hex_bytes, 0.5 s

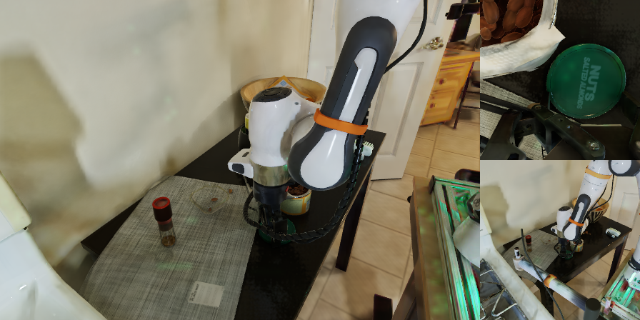R 49 535 505, 0 100 0, 24 0 -97, 84. Camera 537, -2 54 84, 100 4 0

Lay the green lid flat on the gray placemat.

6C77B06A77EF7FCB374D3
